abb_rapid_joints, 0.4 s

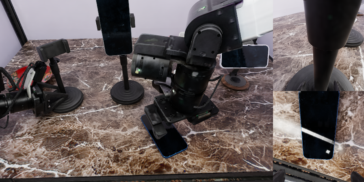R joints 77 107 81 -60 6 52, 115 -60 85, 11 3 -99, 36 -93 1, 94. L joints 0 115 12 78 50 19, 295 264 35, 57 -78 -27, -80 -60 3, 42. Camera -157 32 435, 75 -1 -66, -2 -100 -1
T_ROB_R: MoveAbsJ [77.3,107.2,80.7,-60.3,6.1,52.5], vmax, fine, tool0;
T_ROB_R: g_MoveTo 93.8;
T_ROB_L: MoveAbsJ [-0.3,115.3,11.6,78.0,50.2,19.1], vmax, fine, tool0;
T_ROB_L: g_MoveTo 41.6;

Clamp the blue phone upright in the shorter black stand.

T_ROB_R: g_MoveTo 94.6;
T_ROB_L: MoveAbsJ [-0.4,114.2,11.6,80.5,52.0,18.6], vmax, fine, tool0;
T_ROB_L: g_MoveTo 42.3;
